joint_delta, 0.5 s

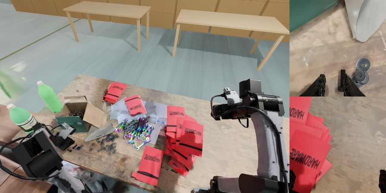R joints -13 76 99 -84 -7 -12, 274 -347 323, 50 2 -87, 1 -100 -1, 94. L joints 42 104 63 -41 28 72, 305 478 51, 41 -27 -87, -53 -84 1, 23. Camera -123 46 867, 70 -3 -71, -5 -100 0

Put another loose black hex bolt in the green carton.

L505534489507526512501
